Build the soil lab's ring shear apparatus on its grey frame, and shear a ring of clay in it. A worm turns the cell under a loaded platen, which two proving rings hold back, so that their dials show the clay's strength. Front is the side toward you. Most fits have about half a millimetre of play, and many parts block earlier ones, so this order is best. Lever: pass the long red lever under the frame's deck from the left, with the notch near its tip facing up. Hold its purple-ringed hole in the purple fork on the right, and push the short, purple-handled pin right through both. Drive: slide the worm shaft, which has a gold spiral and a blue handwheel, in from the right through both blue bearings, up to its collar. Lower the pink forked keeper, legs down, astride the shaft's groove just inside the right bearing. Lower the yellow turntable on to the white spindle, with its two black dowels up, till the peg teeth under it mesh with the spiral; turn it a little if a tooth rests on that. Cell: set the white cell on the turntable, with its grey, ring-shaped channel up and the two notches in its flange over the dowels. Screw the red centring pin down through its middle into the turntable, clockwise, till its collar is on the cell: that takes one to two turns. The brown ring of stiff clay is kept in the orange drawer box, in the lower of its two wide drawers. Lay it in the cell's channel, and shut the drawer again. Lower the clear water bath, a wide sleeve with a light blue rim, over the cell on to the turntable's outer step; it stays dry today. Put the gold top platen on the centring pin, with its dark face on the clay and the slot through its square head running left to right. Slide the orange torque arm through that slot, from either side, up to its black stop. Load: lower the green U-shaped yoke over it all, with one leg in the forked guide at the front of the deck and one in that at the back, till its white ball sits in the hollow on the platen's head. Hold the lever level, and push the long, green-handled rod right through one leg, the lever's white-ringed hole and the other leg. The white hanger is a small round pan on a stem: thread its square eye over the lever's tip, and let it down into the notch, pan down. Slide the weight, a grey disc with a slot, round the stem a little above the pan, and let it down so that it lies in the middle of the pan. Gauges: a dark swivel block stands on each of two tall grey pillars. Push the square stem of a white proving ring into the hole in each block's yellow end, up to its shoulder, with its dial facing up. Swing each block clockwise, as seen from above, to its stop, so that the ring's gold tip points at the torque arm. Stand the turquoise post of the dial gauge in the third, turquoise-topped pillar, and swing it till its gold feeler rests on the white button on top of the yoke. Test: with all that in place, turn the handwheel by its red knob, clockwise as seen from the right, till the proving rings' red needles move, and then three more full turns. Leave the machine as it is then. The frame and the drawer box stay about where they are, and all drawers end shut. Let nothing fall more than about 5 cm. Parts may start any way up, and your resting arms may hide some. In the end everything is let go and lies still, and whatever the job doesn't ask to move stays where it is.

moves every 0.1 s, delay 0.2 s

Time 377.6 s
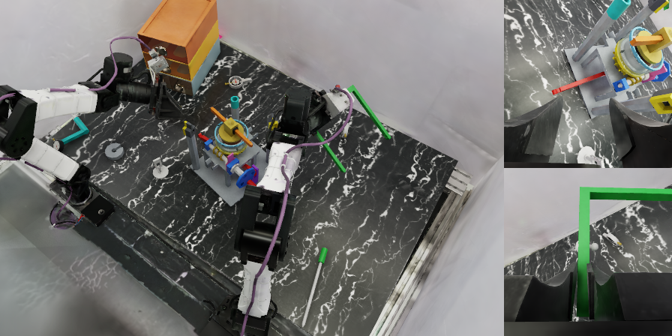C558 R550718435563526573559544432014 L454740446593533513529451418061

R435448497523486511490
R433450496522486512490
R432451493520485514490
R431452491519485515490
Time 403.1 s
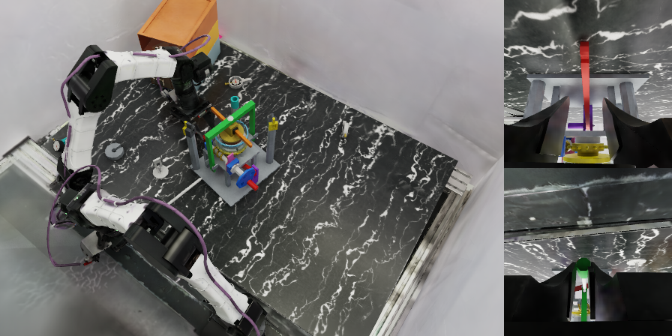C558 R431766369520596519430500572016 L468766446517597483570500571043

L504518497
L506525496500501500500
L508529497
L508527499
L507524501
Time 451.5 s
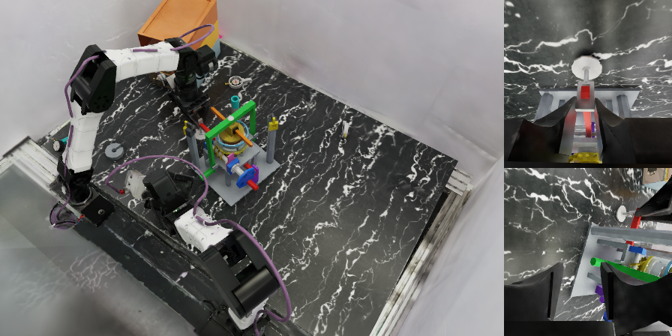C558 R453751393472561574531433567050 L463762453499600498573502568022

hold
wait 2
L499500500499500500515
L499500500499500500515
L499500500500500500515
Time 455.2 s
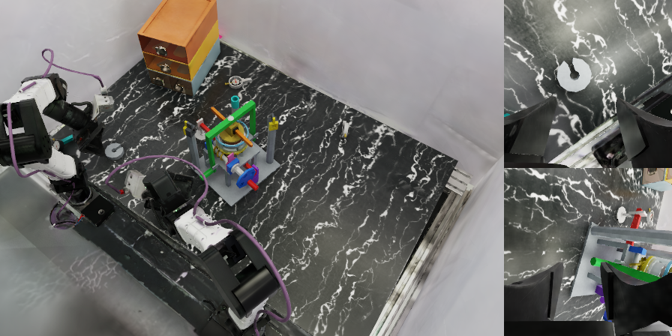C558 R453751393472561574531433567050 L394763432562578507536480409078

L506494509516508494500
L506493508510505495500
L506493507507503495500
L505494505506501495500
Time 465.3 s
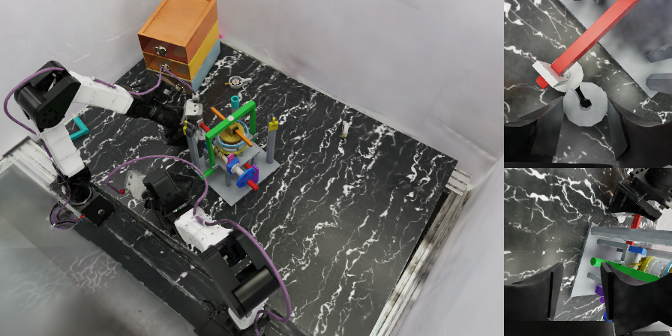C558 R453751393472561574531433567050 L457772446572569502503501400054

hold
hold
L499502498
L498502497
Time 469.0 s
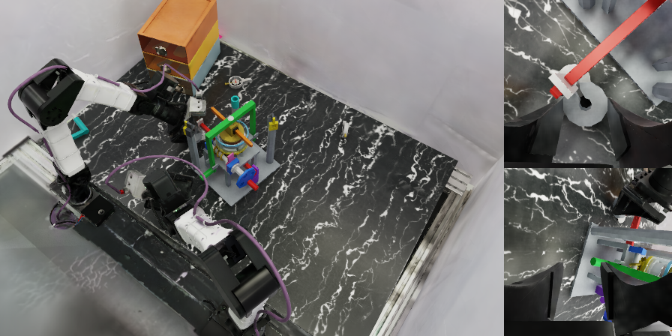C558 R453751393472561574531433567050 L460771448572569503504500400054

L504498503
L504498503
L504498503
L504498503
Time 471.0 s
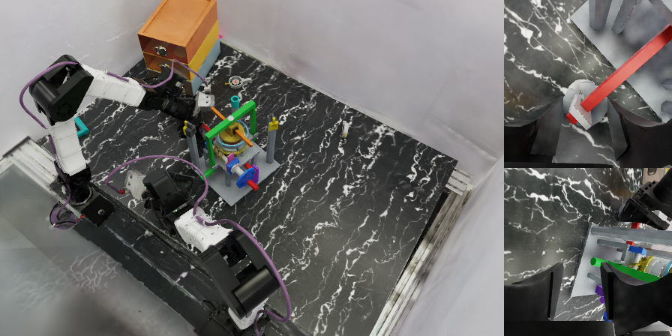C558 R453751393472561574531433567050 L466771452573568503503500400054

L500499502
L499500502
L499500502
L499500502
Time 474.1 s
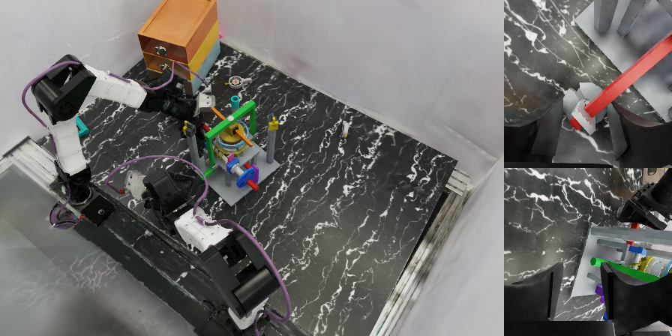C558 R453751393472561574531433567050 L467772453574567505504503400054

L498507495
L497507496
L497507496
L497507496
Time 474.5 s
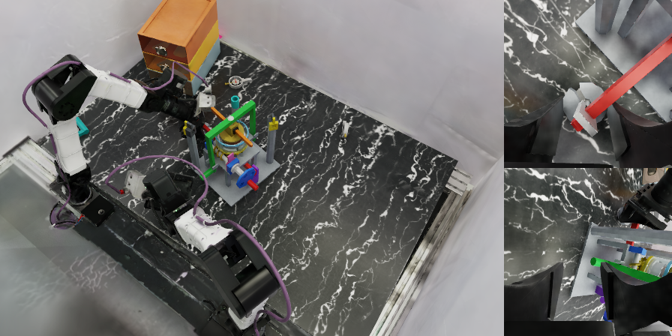C558 R453751393472561574531433567050 L467771453575566505504503400054

L497507496
L497507496
L497507496
L497507496
L497507496
L496507496
L496507496498501502490
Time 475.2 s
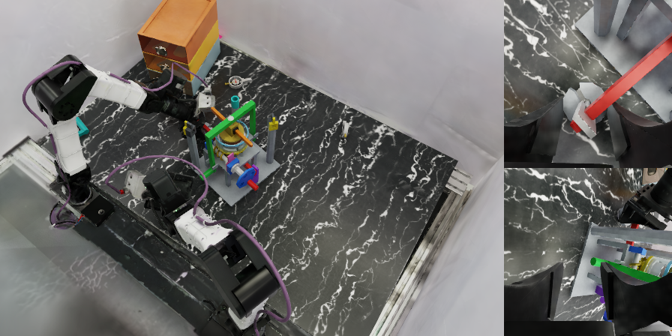C558 R453751393472561574531433567050 L468771453576565505503504400054

L496507496498500502490
L496507497498500502490
L495507497498500502490
L495507497498500503490
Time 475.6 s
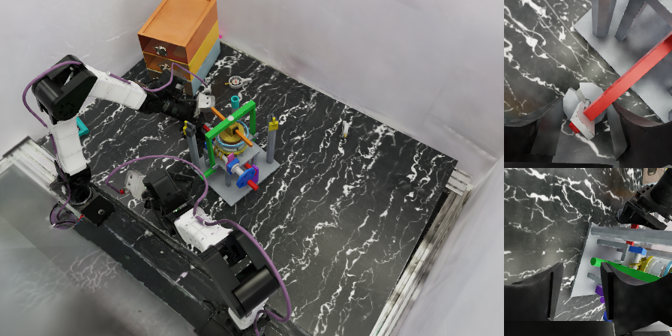C558 R453751393472561574531433567050 L468771453577564504503504400054

L496507497498500503490
L496507497498500503490
L496507497498500503490
L495506498498500503490
L496506498498500503490
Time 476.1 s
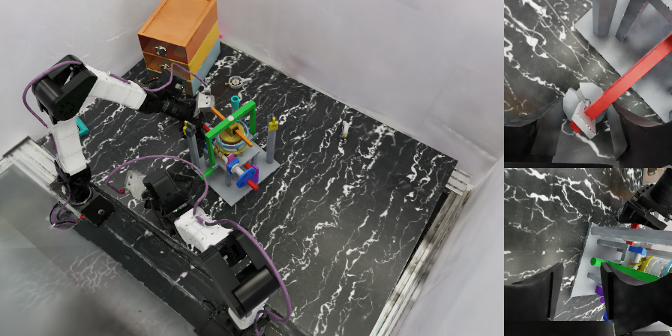C558 R453751393472561574531433567050 L468771453577564504503503400054

L496506498498500503490
L496505498499500503490
L496504498499499504490
L496502498499499504490
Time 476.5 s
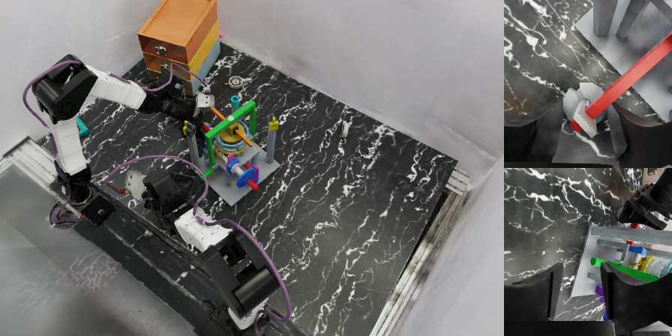C558 R453751393472561574531433567050 L468771453577564504503503400054

L495501499499499505490
L495501499499499505490
L495500499500499505490
L495500499500499504490
L494500499501499504490
L494500499501499504490
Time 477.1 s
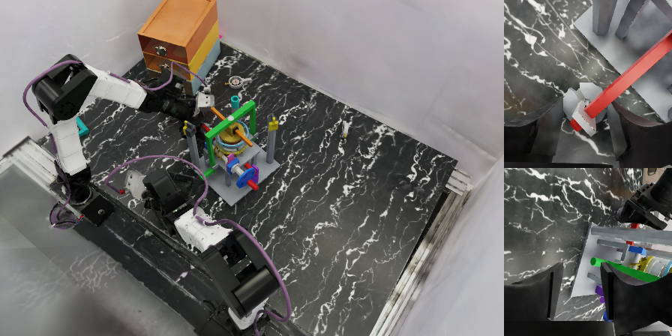C558 R453751393472561574531433567050 L468772453576565503503502400054

L494500499501499504490
L494500498500499504490
L494500498500499504490
L495500498500499504490
L495500499500499503490
L495500499500499503490
L496500499501499503490
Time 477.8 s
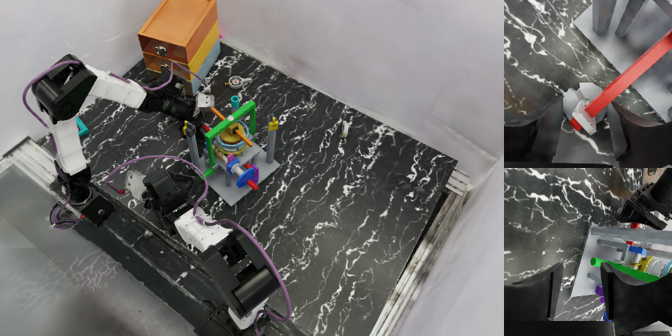C558 R453751393472561574531433567050 L467772453576565503503502400054

L497499499
hold
hold
hold
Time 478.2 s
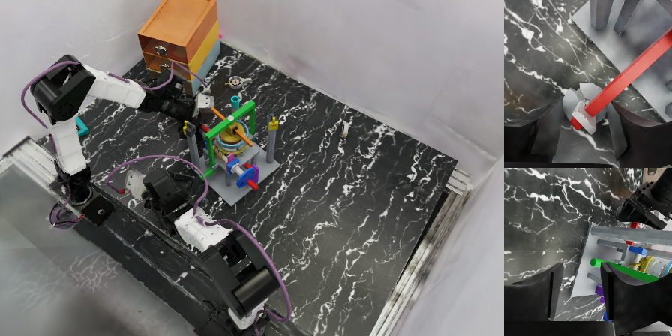C558 R453751393472561574531433567050 L466772452574567503503502400054

L501499502
L501499502
L501499502
L501499501
L501499501
L501499502
L501499501
L500499500
L499499500
L499500499
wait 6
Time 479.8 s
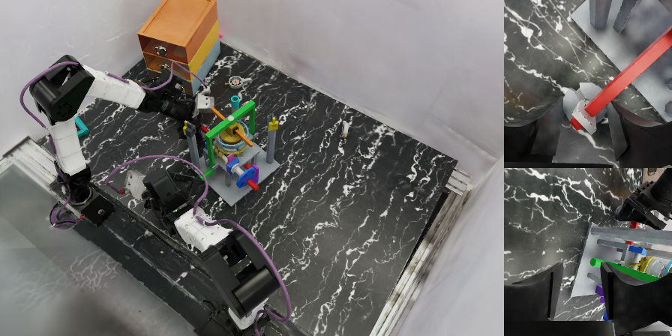C558 R453751393472561574531433567050 L466772452574568504503502400054

hold
hold
hold
L500499499
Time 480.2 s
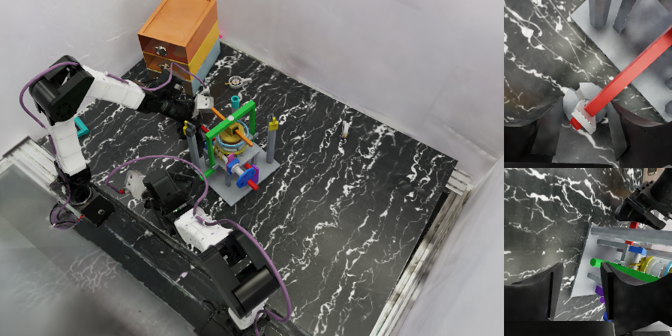C558 R453751393472561574531433567050 L466772452574567504503503400054

L499498499
L499498499
L499498499
L499498499
L498498499
L498498499
L499498499
hold
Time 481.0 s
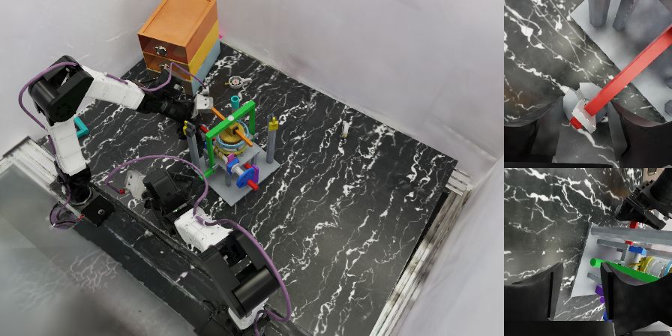C558 R453751393472561574531433567050 L465772451574567505504503400054

hold
hold
hold
hold
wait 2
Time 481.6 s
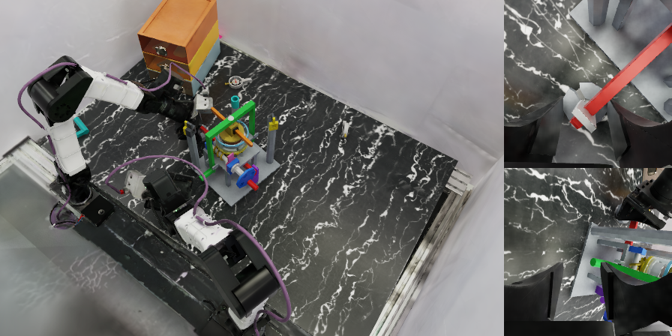C558 R453751393472561574531433567050 L465772451573568505504503400054

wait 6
L501497500
L501495500
L501495501
L501495501
L503494502
L503493502501500497490
L503493502501500497490
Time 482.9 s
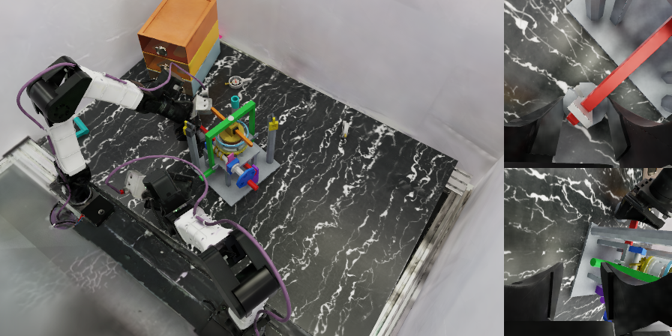C558 R453751393472561574531433567050 L464772450572569504504501400054

L503493502501500497490
L503493502501500497490
L504493502501500497490
L504493502501501497490
L504494502501501497490
L504494502501501497490
L505494501502501497490
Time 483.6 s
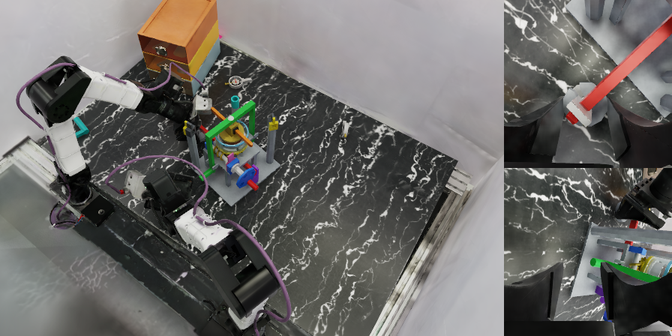C558 R453751393472561574531433567050 L463772450572569504504501400054

L505494501501501497490
L505494501501501497490
L505495503501501497490
L505495502
L505495502
L505495503
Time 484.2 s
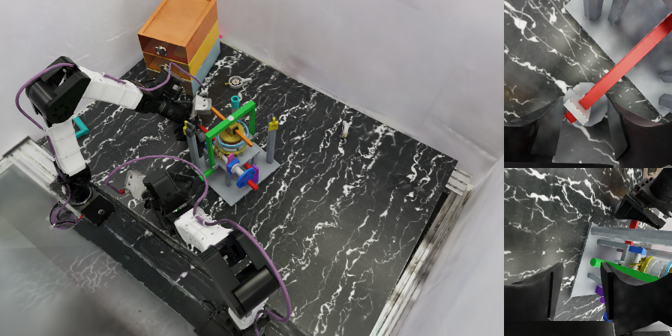C558 R453751393472561574531433567050 L463772450572569503504501400054

L504496503
L504496504
L504496504
L503496503
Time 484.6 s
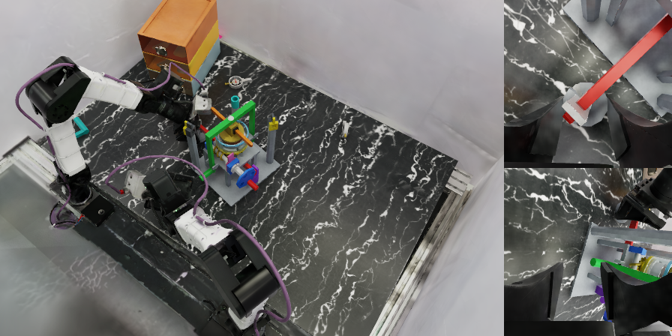C558 R453751393472561574531433567050 L464771449573569502503500400054

L503497503
L502498502
L501498502
L501498502
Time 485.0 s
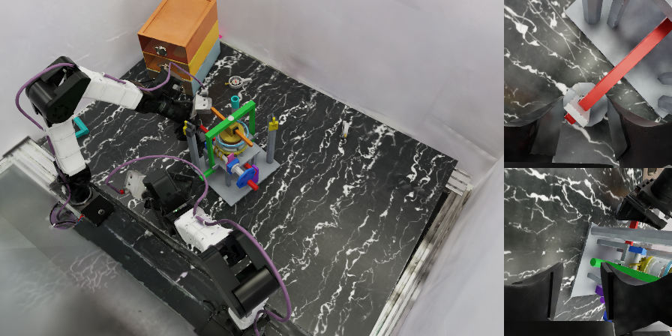C558 R453751393472561574531433567050 L464771450573568503503501400054

L501498501
hold
L502499502
L502499502
L502499503
L502500502
L501501502
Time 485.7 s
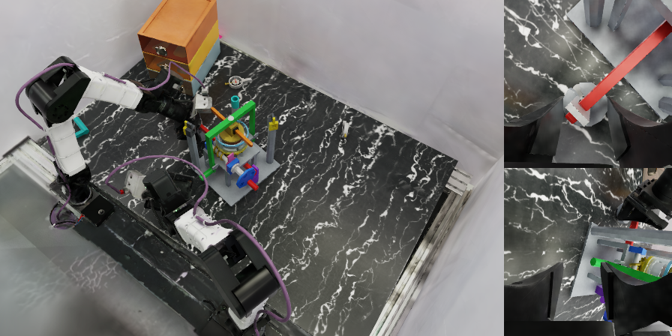C558 R453751393472561574531433567050 L465770450574567503503502400054

L502502502
L501503501
L500504500
L499506499
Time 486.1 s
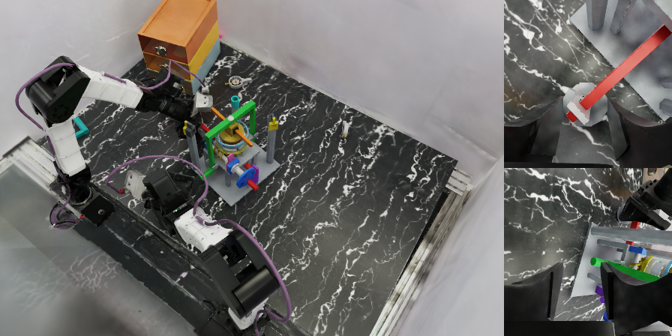C558 R453751393472561574531433567050 L466769451574567504503503400054

L499507499
L499508499
L499508499
L499508499
L499509499
L498509500
L498509500
L498508499
L499506499
L499503499
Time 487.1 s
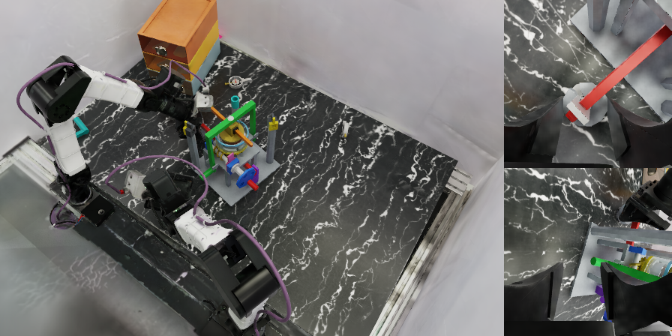C558 R453751393472561574531433567050 L466770451574567504503502400054

L499502499
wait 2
L499502499
L499502499
L499502499
L499502499
L499502499
L499501499
hold
L498502499
L498503499
L498504499
L499504499
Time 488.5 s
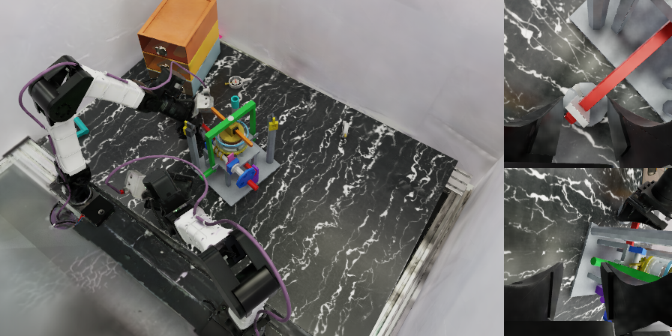C558 R453751393472561574531433567050 L466771451574567504503502400054

L499504499
L500504500
L499504499
L499505499
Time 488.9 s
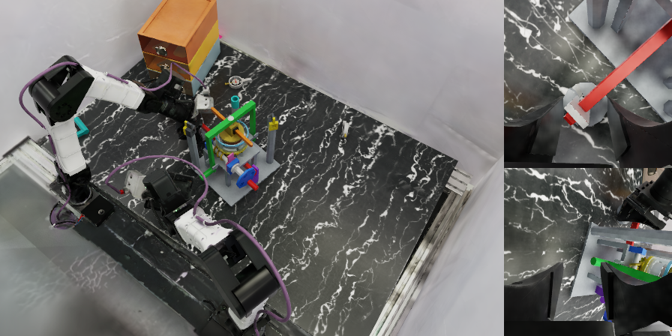C558 R453751393472561574531433567050 L466772451574567504503502400054

L498506498
L498506498
L498506498
L498507498
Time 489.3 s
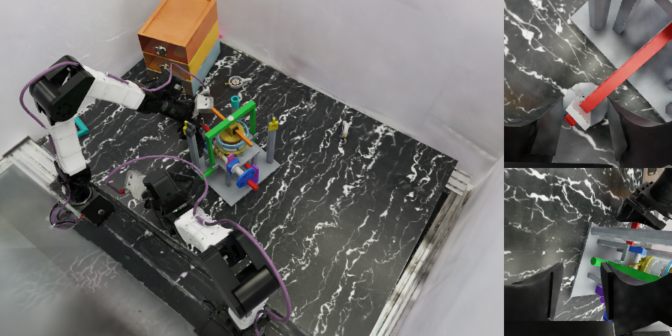C558 R453751393472561574531433567050 L466772452575566504503503400054

L498507499
L498507499
L498507500499499503490
L498507500499499503490
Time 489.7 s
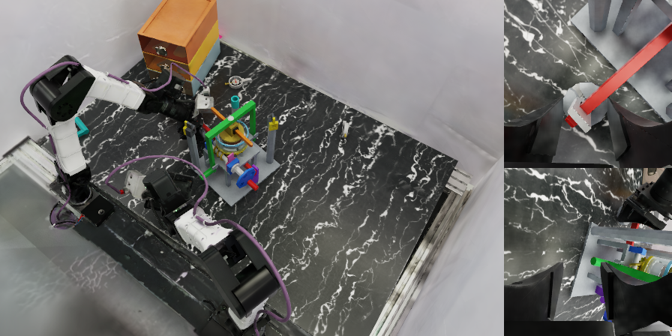C558 R453751393472561574531433567050 L467772452575566504503503400054

L498507500499499503490
L498508502499499503490
L498508502499499503490
L498508502499499503490
L498508502498499503490
L498505501499499503490
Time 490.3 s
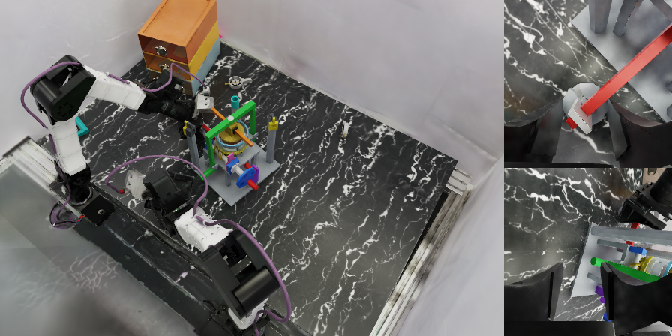C558 R453751393472561574531433567050 L467772452576565504502503400054

L497506500498499504490
L497506500498499504490
L497506500498498503490
L495506499498498503490
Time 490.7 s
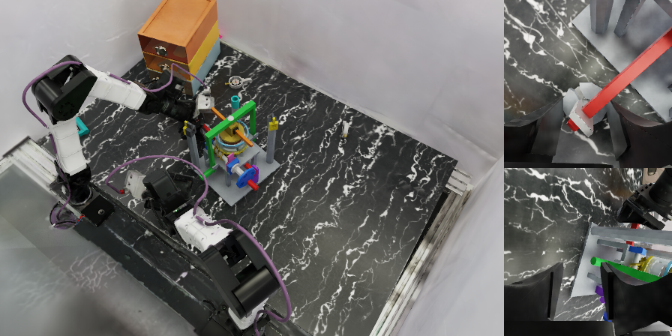C558 R453751393472561574531433567050 L467772453576565504502504400054

L495506498499499503490
L495505499499499503490
L496505499499499503490
L496505498499499503490
L496505498
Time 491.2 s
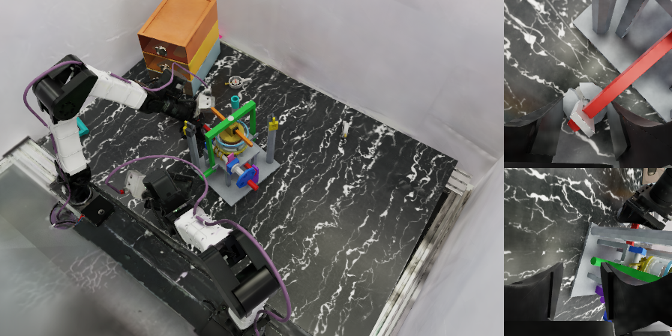C558 R453751393472561574531433567050 L467772453575566504502503400054

L496504499
L496504499
L497504499
L497504498
L497504498
L497504498
L497504498
L497504499
L497504499
L497504499
L498504498
L497503498
L496503497
L496503497
L495503496
L495503496499500501515
L495503497499499501515
